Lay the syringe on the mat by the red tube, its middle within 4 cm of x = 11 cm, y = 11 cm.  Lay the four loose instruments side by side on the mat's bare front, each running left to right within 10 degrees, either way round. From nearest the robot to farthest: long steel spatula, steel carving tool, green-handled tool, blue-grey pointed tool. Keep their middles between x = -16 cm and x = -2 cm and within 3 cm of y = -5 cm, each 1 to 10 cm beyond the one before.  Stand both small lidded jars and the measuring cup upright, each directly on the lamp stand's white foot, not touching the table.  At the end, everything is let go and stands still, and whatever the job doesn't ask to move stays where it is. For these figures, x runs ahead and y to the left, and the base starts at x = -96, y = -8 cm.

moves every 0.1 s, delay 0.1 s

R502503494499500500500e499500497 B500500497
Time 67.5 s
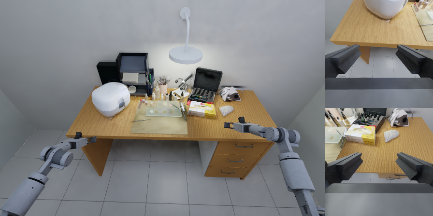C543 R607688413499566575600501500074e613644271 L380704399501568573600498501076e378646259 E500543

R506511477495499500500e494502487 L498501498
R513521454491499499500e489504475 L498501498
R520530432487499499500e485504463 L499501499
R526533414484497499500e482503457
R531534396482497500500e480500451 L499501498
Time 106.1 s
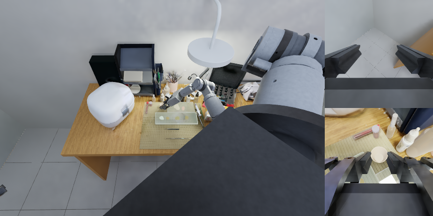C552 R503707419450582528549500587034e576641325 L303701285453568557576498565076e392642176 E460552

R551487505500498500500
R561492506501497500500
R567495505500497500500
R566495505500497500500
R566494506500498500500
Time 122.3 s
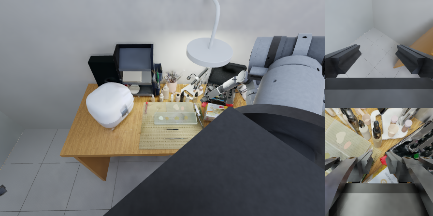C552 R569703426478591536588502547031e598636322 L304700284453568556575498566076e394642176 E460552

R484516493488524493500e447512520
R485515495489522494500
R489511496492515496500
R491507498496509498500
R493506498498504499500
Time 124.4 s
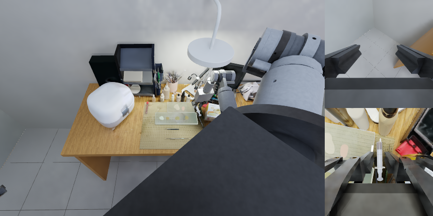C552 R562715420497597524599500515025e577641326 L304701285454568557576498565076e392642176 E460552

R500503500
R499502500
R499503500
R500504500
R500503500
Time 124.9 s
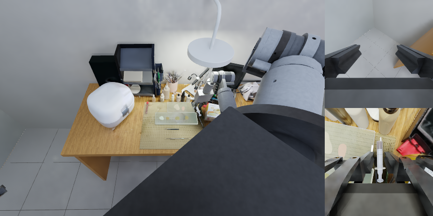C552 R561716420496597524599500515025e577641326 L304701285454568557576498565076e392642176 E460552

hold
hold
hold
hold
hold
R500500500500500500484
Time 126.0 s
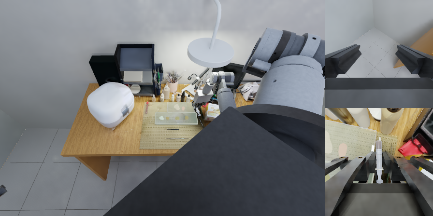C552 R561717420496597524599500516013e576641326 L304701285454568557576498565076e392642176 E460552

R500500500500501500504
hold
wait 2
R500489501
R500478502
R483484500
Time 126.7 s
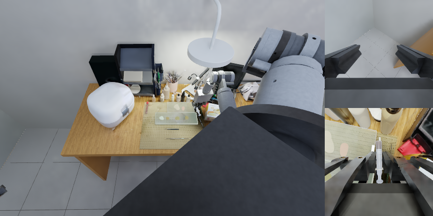C552 R561713419496597523599500516013e574641326 L304701285454568557576498565076e392642176 E460552

R467493497500503500500
R451498497500504500500
R442500498500504500500
R438500498500504500500
R438499499501505500500
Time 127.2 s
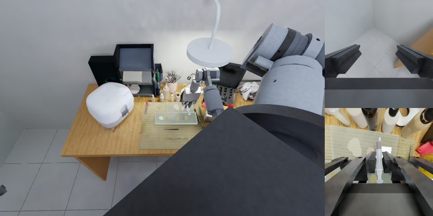C552 R536711420499597523599499511013e560640330 L305700284453568556575498566076e394642176 E460552

R438499498501505501500
R438499498500504501500
R438499498500504500500
R439498499500504500500
R438497498500504500500e467486513
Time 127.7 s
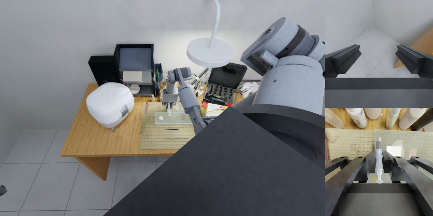C552 R504712419501597523600499502013e539635332 L305700284453568556575498566076e394642176 E460552

R438497499501505500500e470485515
R450499500501504500500
R461499501
R481507501
R496515502
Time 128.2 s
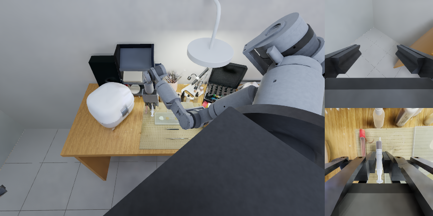C552 R480712418501597524600500498013e526629337 L304700283453568556575498566076e394642176 E460552

R501513500
R501507501e507503506
R501503500e507502506
hold
hold
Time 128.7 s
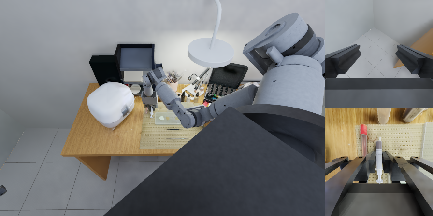C552 R482717417501597525600500496013e528630337 L304701285454568557576498565076e392642176 E460552

hold
hold
R500500500500501500514
R500499501500501500511
R498488500500500500509
R497478499
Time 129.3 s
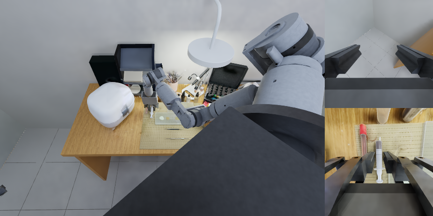C552 R483715417502597524600499494022e529631337 L304701285454568557576498565076e392642176 E460552

R514483500
R533493500498499500500e525512500
R551500498497498500500e536516500
R559500501498498500500
R563502498497498499500
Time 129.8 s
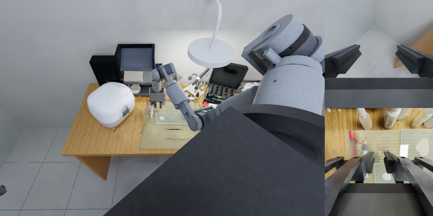C552 R500710417501598522600500497022e539635336 L304701286454568557576498565076e392642176 E460552

R562500499497498499500
R562500499497498500500
R562500499497498500500
R563500499497498500500
R560500499497498500500
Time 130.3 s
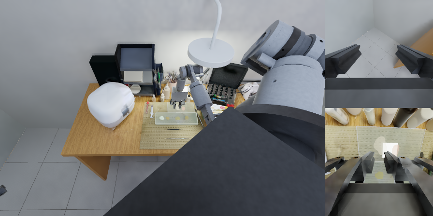C552 R532710416500599516600500502022e560640334 L304701285454568557576498565076e392642176 E460552

R562500499497498499500
R562499499497498499500
R559499499498498500500
R557500499498498500500
R539504499
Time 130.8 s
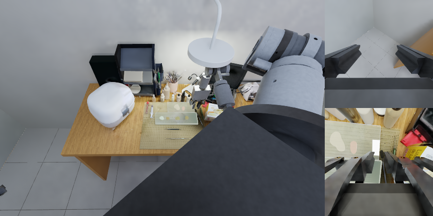C552 R563710415499599512600500506022e579640334 L304701286454568557576498565076e392642176 E460552

R523508500
R510510499
R502511497
R499507498
R499502500
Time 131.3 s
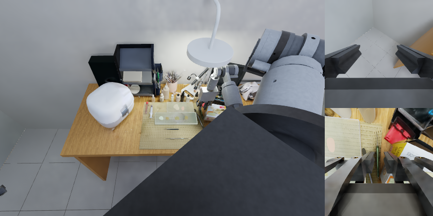C552 R568714417500599511600500507022e584639335 L305700284453568556575498566076e394642176 E460552

hold
hold
R499502499
R498504499
R497504499
R495504500
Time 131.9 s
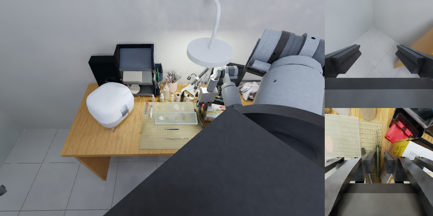C552 R568715416500599511600499507022e584639335 L305700284453568556575498566076e394642176 E460552

R496506501
R499507500
R500506500
R500504500
R500502500
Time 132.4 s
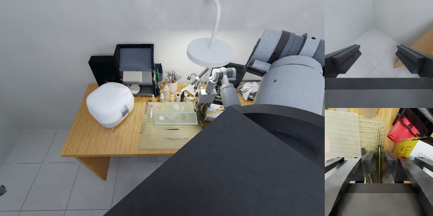C552 R567718416500599511600500507022e583640334 L305700284453568556575498566076e394642176 E460552

hold
hold
hold
R500500500499499500477
R500500500499499500477
R499500501500500500485
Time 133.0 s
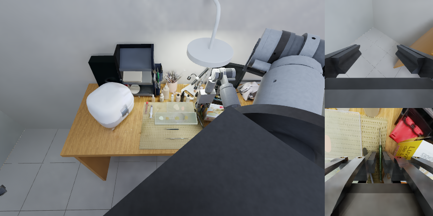C552 R566718416499599510600500508006e583640335 L304700283453568556575498566076e394642176 E460552

R500500500500500500494
R500500500500500500494
R500500501500500500494
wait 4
R499489500
R498478500
R490485489500491500494
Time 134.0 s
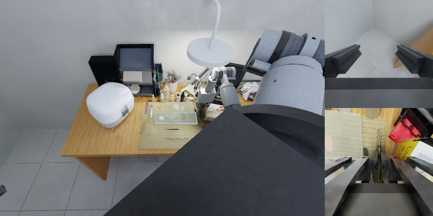C552 R566714416500600510600500509006e584640334 L305700284453568556575498566076e394642176 E460552

R482496479500483500494
R473500470500475500494
R466499467500470500494
R465500465500469500494
R465500465500469500494
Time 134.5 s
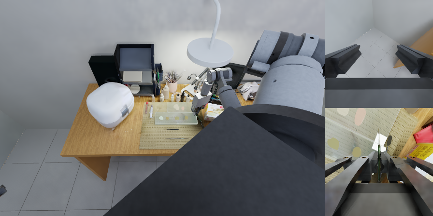C552 R551712402495599510585499553006e587640328 L305700284453568556575498566076e394642176 E460552

R465499466500469500494
R465499467500469500494
R465499467500469500494
R463498467500469500494
R463498467500469500494e492502501
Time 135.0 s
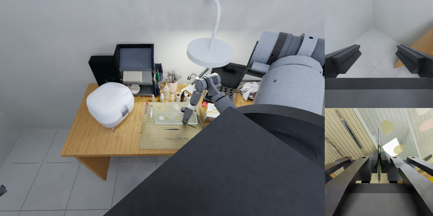C552 R533712383491599505541499591006e589640325 L305700284453568556575498566076e394642176 E460552

R464499467500469500494e490502502
R472501474500475500494
R477503478499479500494
R489509486499488500494
R497515493500497500494
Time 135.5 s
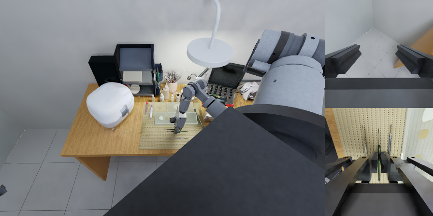C552 R519714370490599500499500600006e587641326 L305700283453568556575498566076e394642176 E460552

R500513497
R500508499
R500504500
hold
hold
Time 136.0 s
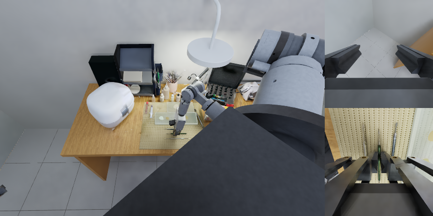C552 R519718371490600500499500600006e587641326 L305700284453568556575498566076e394642176 E460552

hold
R500500500500500500514
R500499500500500500511
R499488502500500500509
R499477504
R509482506500508500500
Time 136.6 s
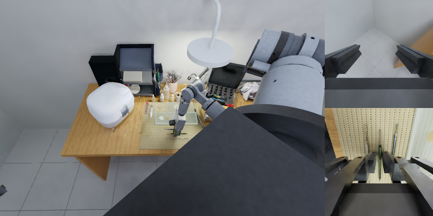C552 R519713370490600500498500600014e588640325 L305700284453568556575498566076e394642176 E460552

R520493507500517500500
R529498509500524500500
R535499513500530500500
R538499514500532500500
R538499513500531500500
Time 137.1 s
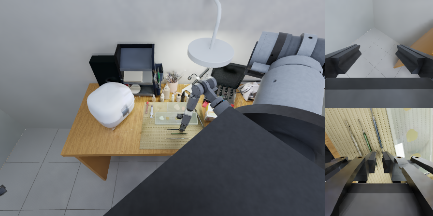C552 R534711377491599505543500590014e590640319 L305700284453568556575498566076e394642176 E460552

R538499514500531500500
R538499514500532500500
R538499514500532500500
R539499515500532500500
R536499514500531500500
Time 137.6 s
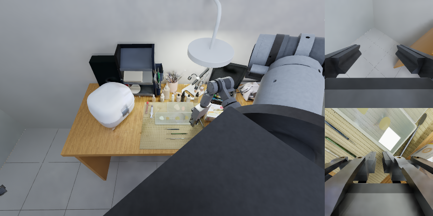C552 R554710385495599509586500551014e590639312 L305700284453568556575498566076e394642176 E460552

R532498513500529500500
R523503509499520500500
R513508505500511500500
R506509502500506500500
R501509500e508498500
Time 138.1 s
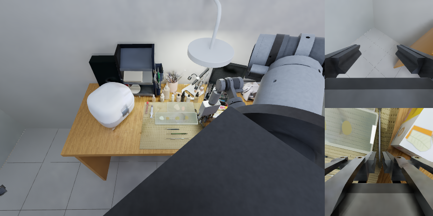C552 R565713389499599510598499522014e588639310 L305700284453568556575498566076e394642176 E460552

R500506499e509498501
hold
hold
hold
hold
R500500502
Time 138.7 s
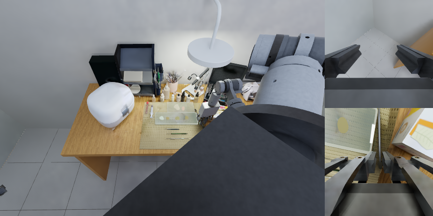C552 R564714389498600510598500520014e590639310 L305700284453568556575498566076e394642176 E460552

R501501503
R501502503
R501502503
R501502502
R501503502
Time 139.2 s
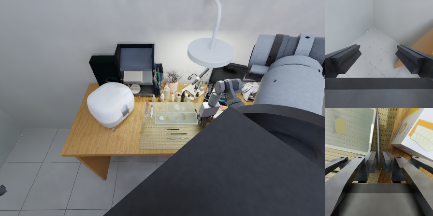C552 R565715390499600509598499520014e590639311 L305700284453568556575498566076e394642176 E460552

R501503501e506499502
R500503500e507498500
R500503498
R500503497
R501503497
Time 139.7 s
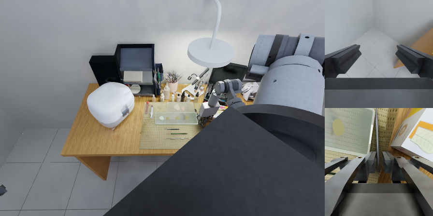C552 R565717391499599510598499520014e591638311 L305700284453568556575498566076e394642176 E460552

R501502498
R500502499
R500502500
R500502500
R500502500
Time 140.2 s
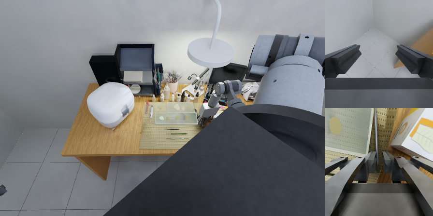C552 R565718390499599510598499520014e592638311 L305700284453568556575498566076e394642176 E460552

R500500500
R500500500
R501500500
R501498499
R500497499
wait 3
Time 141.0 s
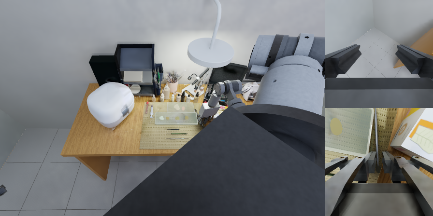C552 R565717390499599511598499520014e592638311 L305700284453568556575498566076e394642176 E460552

hold
R500500500500500500485
R500500500500500500485
R500500500500500500492
hold
hold
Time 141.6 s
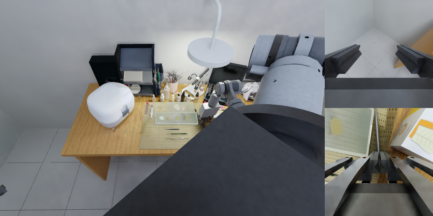C552 R565717390499599511598499520004e592638311 L305700284453568556575498566076e394642176 E460552

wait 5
R500489502
R499478504
R494484495500493500496
R489493486500485500496
R483498477500477500496
R478500474500472500496
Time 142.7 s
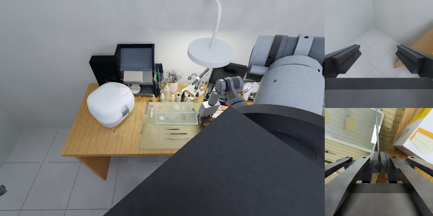C552 R561711385497599510592499540004e595637311 L305700284453568556575498566076e394642176 E460552

R476501472500470500496
R476500473500470500496
R477500472500470500496
R476500472500470500496
R475500472500470500496
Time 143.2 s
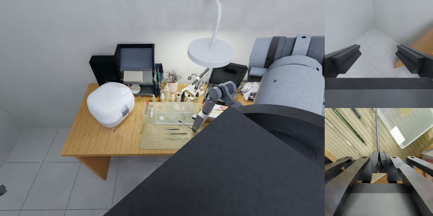C552 R548712370492600506556500583004e602635309 L305700284453568556575498566076e394642176 E460552

R474500473500470500496
R476500473500470500496
R477500472500470500496
R482501479500476500496
R486503485500482500496
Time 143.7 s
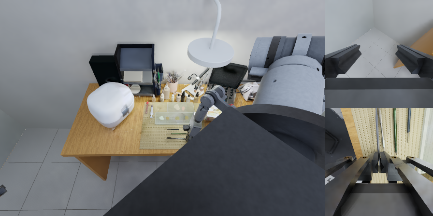C552 R536712356490599501507500600004e606635312 L305700284453568556575498566076e394642176 E460552

R494510491500491500496
R499515494
R501512497
R501508499
R500504500
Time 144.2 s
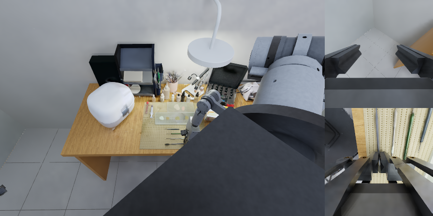C552 R535717354490599500499500600004e606635313 L305700284453568556575498566076e394642176 E460552

hold
hold
hold
R500499500500499500514
R500499500500499500511
R499489502500500500510
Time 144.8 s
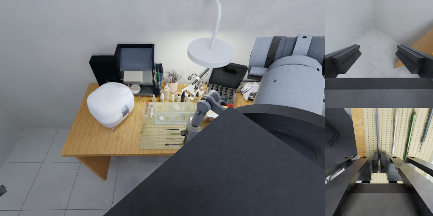C552 R534717354490599500499500600012e607634314 L305700284453568556575498566076e394642176 E460552

R499479504
R507481512501501502500
R517487520501504504500
R530490531500506507500
R536490539501507509500
